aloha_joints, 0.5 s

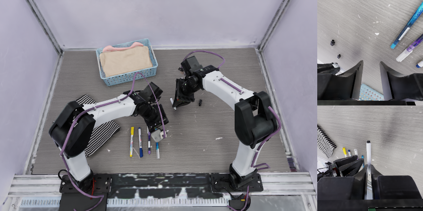R joints 25 105 80 -44 -19 29, 319 -69 111, 16 45 -88, 5 -89 -45, 8. L joints -44 103 67 -34 22 113, 274 -2 68, -2 -48 -88, -35 83 -44, 40. Camera -159 -9 949, 49 1 -87, 0 -100 -2
[-0.768, 1.803, 1.172, -0.591, 0.379, 1.966, 0.46, 0.445, 1.836, 1.394, -0.773, -0.335, 0.498, 0.09]

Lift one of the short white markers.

[-0.613, 1.722, 1.073, -0.239, 0.658, 1.881, 0.47, 0.447, 1.771, 1.393, -0.772, -0.355, 0.494, 0.00]
